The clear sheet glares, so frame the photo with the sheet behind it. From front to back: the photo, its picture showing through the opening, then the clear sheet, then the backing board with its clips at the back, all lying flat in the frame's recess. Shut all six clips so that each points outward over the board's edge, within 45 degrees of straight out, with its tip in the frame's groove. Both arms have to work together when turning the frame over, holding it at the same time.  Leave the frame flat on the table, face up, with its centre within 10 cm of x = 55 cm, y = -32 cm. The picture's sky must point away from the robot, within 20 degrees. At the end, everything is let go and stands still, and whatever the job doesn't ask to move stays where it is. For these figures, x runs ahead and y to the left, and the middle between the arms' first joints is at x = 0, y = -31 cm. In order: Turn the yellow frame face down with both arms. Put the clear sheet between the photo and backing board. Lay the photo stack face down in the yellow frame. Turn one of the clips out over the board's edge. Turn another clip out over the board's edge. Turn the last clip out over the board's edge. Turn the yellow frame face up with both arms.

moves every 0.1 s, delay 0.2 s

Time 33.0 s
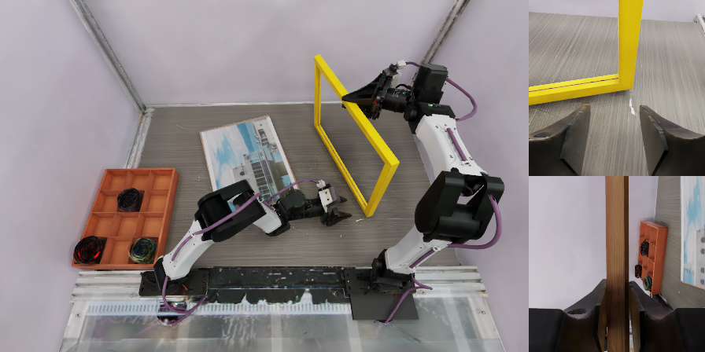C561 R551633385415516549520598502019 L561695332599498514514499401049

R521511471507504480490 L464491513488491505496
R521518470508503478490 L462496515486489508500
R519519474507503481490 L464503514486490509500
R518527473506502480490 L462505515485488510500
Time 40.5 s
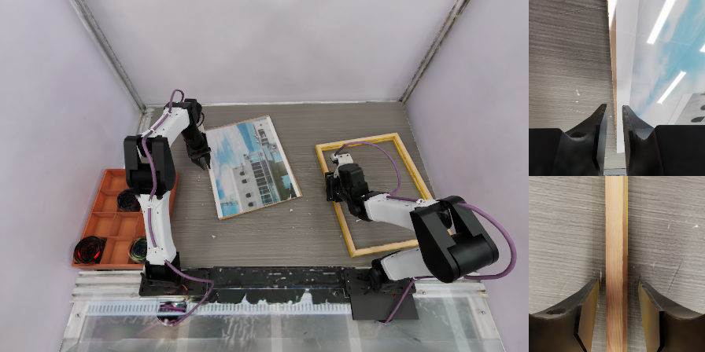C561 R554712357489569572599498517039 L440709380509600499596492527016

R498504498498500502505
R498504497498500501505
R498503496
R499504496
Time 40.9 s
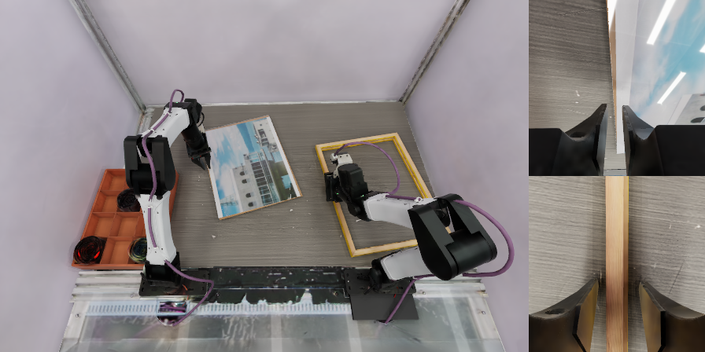C561 R554713357489569572599498517042 L440709380509600499596492527016

R500504496
R500503496
R500497496
R500491496
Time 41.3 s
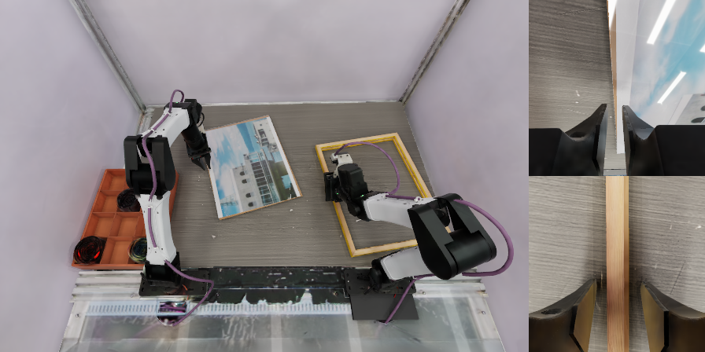C561 R554713358489569572599499516043 L440709380509600499596492527016

R500476496497499502500
R500461497496498504500
R497448504494496510506
R494441511493495515506
